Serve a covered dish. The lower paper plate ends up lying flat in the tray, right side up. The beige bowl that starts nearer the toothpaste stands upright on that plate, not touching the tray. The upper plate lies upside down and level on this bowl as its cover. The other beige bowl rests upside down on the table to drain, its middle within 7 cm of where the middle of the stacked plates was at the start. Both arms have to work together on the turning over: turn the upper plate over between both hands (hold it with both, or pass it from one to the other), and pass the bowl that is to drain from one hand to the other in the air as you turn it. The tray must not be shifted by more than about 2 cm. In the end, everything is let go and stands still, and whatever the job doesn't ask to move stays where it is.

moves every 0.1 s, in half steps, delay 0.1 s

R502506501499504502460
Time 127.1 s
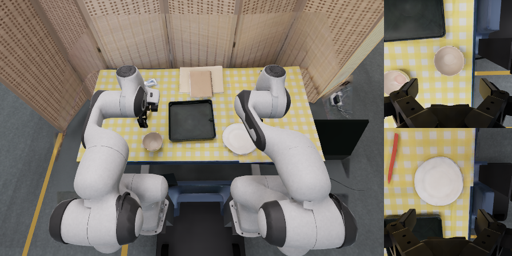C562 R565729382499600502497502400085e563645262 L441728384501600502497502400085e437646265

R503512500496510505460
R507528501492522509460
R512544502487532515460
R515560504483540520460
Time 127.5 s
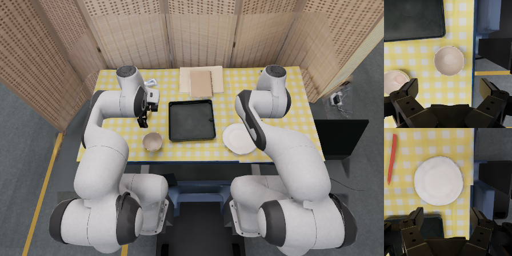C562 R566729382498600501493501400061e563645263 L441728384501600502497502400085e437646265

R518570507481546523460
R518574510481548523460
R517576511481548523461
R517574511481548523469
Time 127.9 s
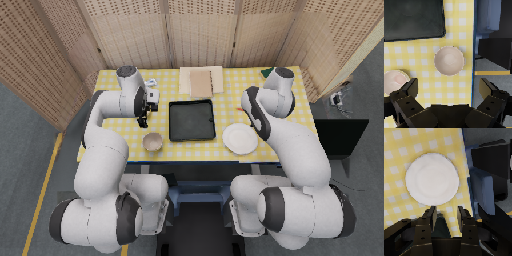C562 R568737382487599495473492404027e563642270 L441728384501600502497502400085e437646265

R515574510481550523478
R518572510481550523487
R518572510481550523495
R518572510479550522500
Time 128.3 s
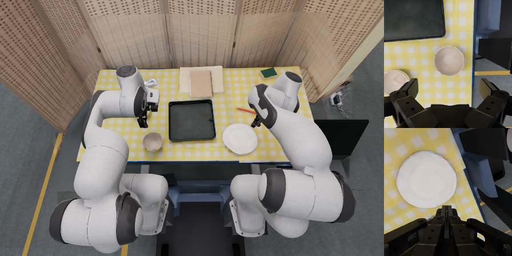C562 R570746383474596492454480413001e564639279 L441728384501600502497502400085e437646265

R518572510478548523500
R518572510478548523500
R518572512479548522499
R520572514479550522499
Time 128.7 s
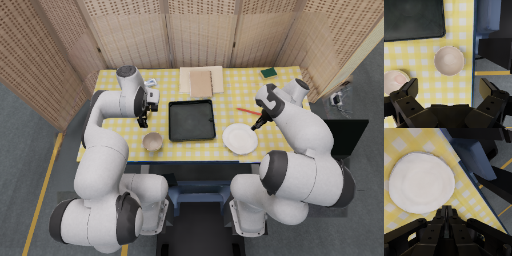C562 R572755383460591491439467428001e566638289 L441728384501600502497502400085e437646265

R520570514479548522499
R521570515479548522499
R524570515478548521499
R524570515478548521499
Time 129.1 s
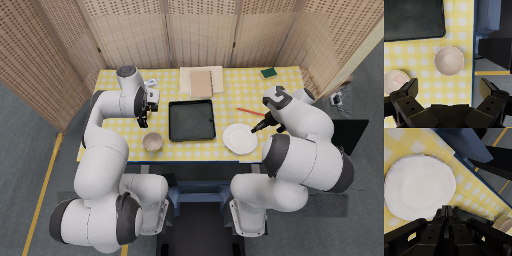C562 R574763383448585495429454447001e569637299 L441728384501600502497502400085e437646265

R526570516478548521499
R526572516477548522499
R526572516477548522499
R526574516477546522499
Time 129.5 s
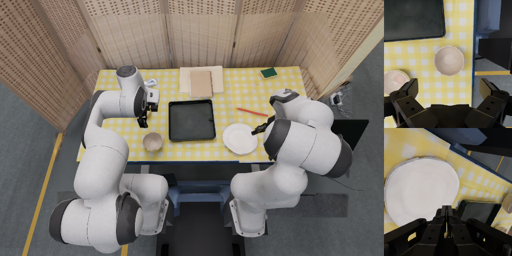C562 R576772384438579501425442468001e572638310 L441728384501600502497502400085e437646265

R524572515478546523499
R523570513478544523499
R521564512479540522499
R518552510482532519499
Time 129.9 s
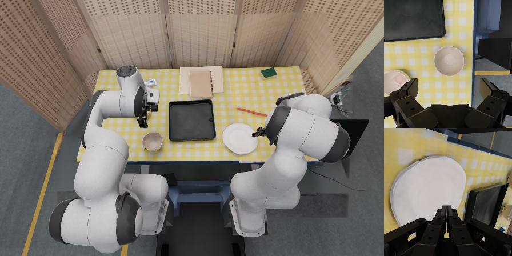C562 R579781386432573509427433491001e575641321 L441728384501600502497502400085e437646265

R515544510486528517499
R512536510487524515499
R510530510489522514499
R508526509489518514499
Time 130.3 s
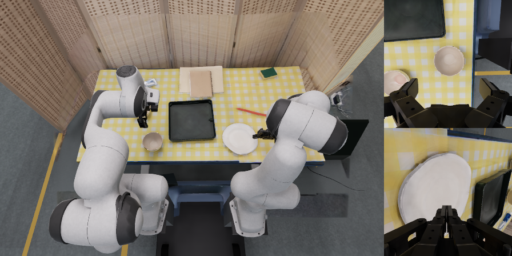C562 R581787386429569515430428504001e578644328 L441728384501600502497502400085e437646265

R508524509491516514499
R509524508491516514499
R509524508491518514499
R508522506491514511499
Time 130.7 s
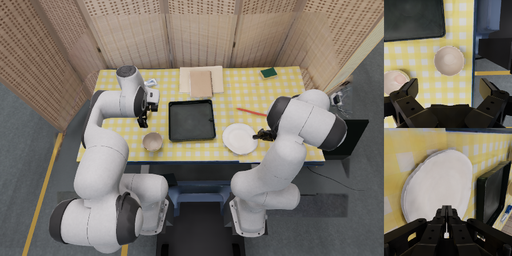C562 R582789387428567518434426511001e580646332 L441728384501600502497502400085e437646265

R506516505492510509499
R503510505494506508499
R502506507496504507499
R502506507498504506499
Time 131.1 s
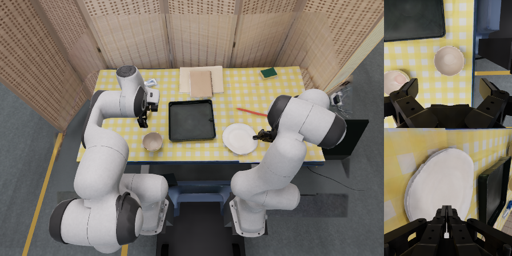C562 R582791387427566519436425515001e581647334 L441728384501600502497502400085e437646265

R503506505498504506499
R503506503496502505499
R504506501
R502504501
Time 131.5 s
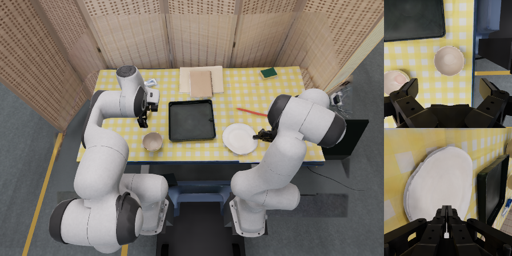C562 R582791387426565520438424516001e581648335 L441728384501600502497502400085e437646265

hold
hold
hold
hold
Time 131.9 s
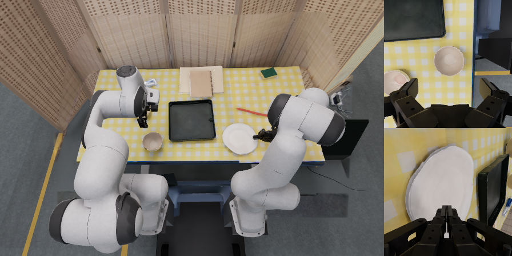C562 R583792388426564519438423517001e582649337 L441728384501600502497502400085e437646265

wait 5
R497508497
R497518495
R495534493
R495546493
R495554493
R498548496
R501546498
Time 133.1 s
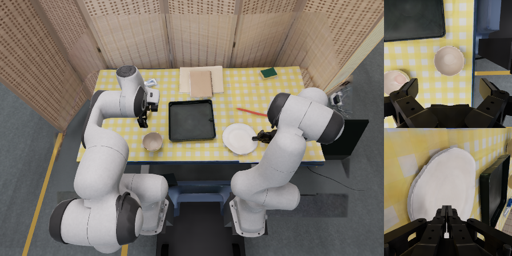C562 R582795386425564519439423518001e582651339 L441728384501600502497502400085e437646265

R505542504
R506540505505500497499
R506540505504500495499
R507536504504498495499
